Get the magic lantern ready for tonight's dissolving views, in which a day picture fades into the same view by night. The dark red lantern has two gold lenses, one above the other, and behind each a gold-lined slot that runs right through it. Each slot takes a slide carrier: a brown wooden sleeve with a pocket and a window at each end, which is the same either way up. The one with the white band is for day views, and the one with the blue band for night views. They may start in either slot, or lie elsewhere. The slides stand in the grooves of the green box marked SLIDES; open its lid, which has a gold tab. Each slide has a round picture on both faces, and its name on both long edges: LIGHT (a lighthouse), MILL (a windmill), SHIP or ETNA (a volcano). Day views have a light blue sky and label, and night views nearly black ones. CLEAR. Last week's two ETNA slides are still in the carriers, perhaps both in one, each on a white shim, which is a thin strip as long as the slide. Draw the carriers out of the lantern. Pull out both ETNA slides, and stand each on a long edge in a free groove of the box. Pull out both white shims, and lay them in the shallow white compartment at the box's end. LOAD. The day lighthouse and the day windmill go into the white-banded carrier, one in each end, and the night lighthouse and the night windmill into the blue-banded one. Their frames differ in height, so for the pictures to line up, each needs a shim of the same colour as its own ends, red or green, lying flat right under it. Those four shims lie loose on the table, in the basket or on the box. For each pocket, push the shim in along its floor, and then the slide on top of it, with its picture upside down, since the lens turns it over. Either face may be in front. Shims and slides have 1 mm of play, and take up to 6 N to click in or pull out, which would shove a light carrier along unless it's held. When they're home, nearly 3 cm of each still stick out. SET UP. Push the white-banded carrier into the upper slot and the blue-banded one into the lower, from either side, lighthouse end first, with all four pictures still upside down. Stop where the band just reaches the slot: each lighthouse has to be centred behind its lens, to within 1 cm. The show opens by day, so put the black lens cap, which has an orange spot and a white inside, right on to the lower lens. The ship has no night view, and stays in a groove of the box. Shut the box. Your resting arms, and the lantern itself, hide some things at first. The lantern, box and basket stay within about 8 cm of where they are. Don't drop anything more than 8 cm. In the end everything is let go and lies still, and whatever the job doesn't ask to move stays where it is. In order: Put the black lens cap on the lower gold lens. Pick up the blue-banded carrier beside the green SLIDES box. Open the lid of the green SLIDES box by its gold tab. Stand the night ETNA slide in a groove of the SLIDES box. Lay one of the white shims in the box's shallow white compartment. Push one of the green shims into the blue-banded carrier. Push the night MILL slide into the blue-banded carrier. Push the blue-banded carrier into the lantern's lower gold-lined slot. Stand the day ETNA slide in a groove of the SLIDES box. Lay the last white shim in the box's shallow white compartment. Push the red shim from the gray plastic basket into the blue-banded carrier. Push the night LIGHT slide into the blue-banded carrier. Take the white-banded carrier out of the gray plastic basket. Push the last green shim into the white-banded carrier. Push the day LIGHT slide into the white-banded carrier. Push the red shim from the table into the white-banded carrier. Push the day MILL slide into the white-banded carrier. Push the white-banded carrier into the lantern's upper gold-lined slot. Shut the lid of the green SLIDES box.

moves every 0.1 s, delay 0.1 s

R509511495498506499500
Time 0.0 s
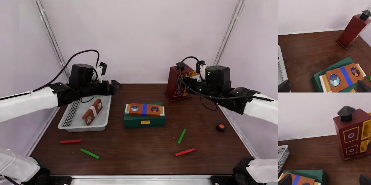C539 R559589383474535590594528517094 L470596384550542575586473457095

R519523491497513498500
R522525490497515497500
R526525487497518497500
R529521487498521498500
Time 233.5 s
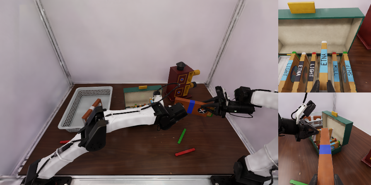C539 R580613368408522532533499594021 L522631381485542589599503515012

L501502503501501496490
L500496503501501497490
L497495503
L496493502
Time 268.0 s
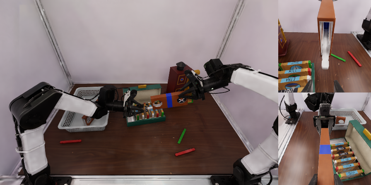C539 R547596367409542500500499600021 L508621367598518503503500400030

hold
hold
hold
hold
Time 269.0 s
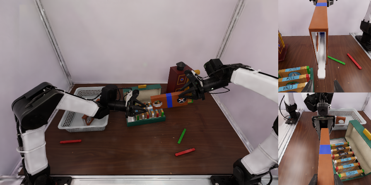C539 R547596367409542500500499600021 L512619366599516502501504400030

L510501505497497500500
L508501504497497500500
L508501504497498500500
L510500504497498500500
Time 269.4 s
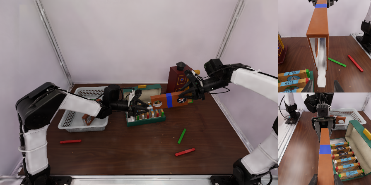C539 R547596367409542500500499600021 L515618366599516502501504400030

L511501503497498500500
L508501503497498500500
L505502503496498501500
L503503504496497501500
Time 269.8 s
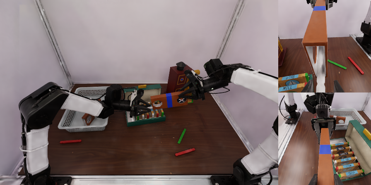C539 R547596367409542500500499600021 L517618366599515501500505400030

L502503504496497501500
L501504504496497501500
L501504504496497501500
L501503503497498501500
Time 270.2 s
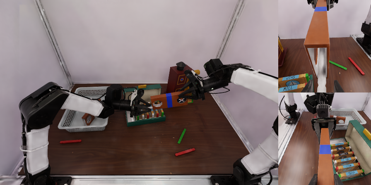C539 R547596367409542500500499600021 L517618366599515502501504400030

L501503502
L501501501
hold
hold
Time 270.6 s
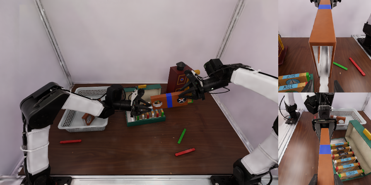C539 R547596367409542500500499600021 L518618367599515503503502400030

hold
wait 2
L500501500500500500470
L500501500500500500470
L500501500500500500485
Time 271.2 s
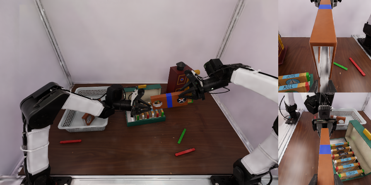C539 R547596367409542500500499600021 L518618367599516503503502400011

L500501500500500500489
L500501500500500500489
L500501500500500500489
R502501501500501500490 L496505502498499502490
R504502502500502499490 L492510503497499503490
R503502501 L489509502498499502490
R502501501 L488508500
R501501500500500500490 L485505496500502500490
R500500499 L481501494501503499490
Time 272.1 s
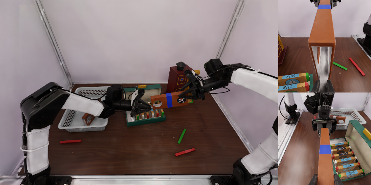C539 R547596367409542500500499600021 L518618367599516503503502400011

L468504493501503499490
L457507494
R503499501 L447510496
R506500502 L441514499500501502490
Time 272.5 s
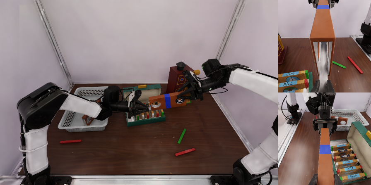C539 R545596366409542498497498600021 L511619365599514502502502400011

R507500502 L442514500500498502490
R505499501 L448510499500494502490
R516499499 L464504497499489503490
R529498498 L477500498499485503490
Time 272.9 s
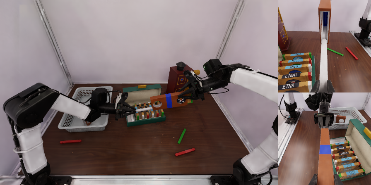C539 R547596366409542500500500600021 L495625367598517506506498400012

R538498500 L489495498500484503490
R527500499 L492493499498479503490
R511504494500496500490 L495493498497476503490
R500504492500496501490 L494494499495473503490
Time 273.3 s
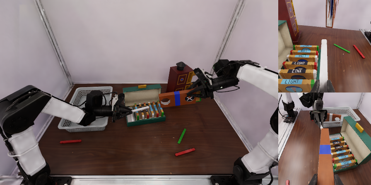C539 R558595368409542503503499600021 L493625366595522522523497403012

R497502494500496501490 L492494502495470503490
R497502496 L489495505494468503490
R497502497 L488497506494467504490
R497502498 L486498506493467504490
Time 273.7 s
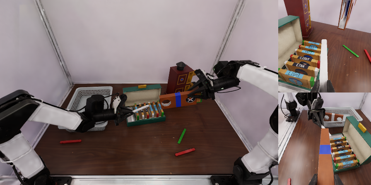C539 R558595367409542501501498600021 L495624365586527543546495411012

R497501499 L485499507493466504490
R498501500 L483499507493466504490
L482498507494466504490
L483493509495466504490
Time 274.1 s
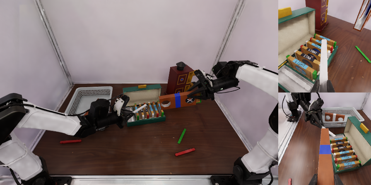C539 R557596367409541500499499600021 L494627364570537561568493427012

L484486510497465502490
L485484510497465502490
L483487509497465502490
L481493510496465503490
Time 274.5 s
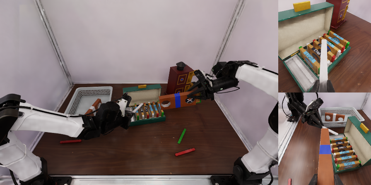C539 R557596367409541500499499600021 L494624365550541576585493448012

L480501510495465505490
L479509510494465506490
L479511509494465507490
L478515512494466507490
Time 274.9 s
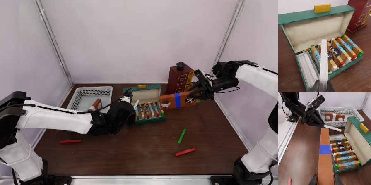C539 R557596367409541500499499600021 L493624367525547584597493475012

L477517515495466507490
L475525520496468507490
L475528521497472506490
L475527519498476505490
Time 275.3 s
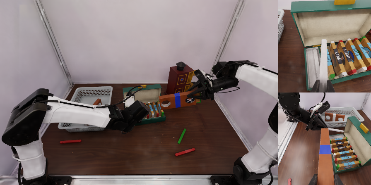C539 R557596367409541500499499600021 L494631372501554584600496501012

L476517516500481504490
L479510513502486503490
L482506509503490503490
L485506507503493504490
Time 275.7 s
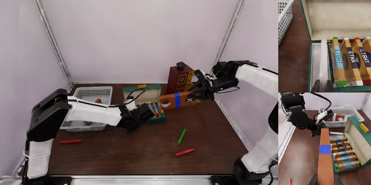C539 R557596367409541500499499600021 L491638375490556582599498513012

L486507507503494504490
L487506507503495504490
L487504507503496504490
L488503508504496504490
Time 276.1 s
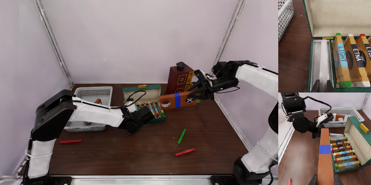C539 R557596367409541500499499600021 L490642375488557581599500514012

L488504508504496503490
L488504507504496504490
L487502507503496504490
L486500506503496504490
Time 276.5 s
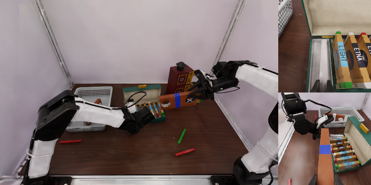C539 R557596367409541500499499600021 L491643375488557581599500515012

L486498506504496504490
L486498506504496503490
L486498506504496503490
L487499505503497503490
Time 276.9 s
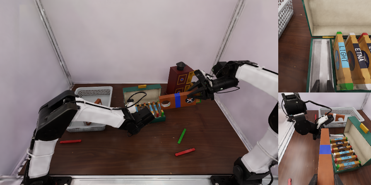C539 R557596367409541500499499600021 L490643376487556582599500516012

L490500502502498503490
L495499500
L499498499
L500498499
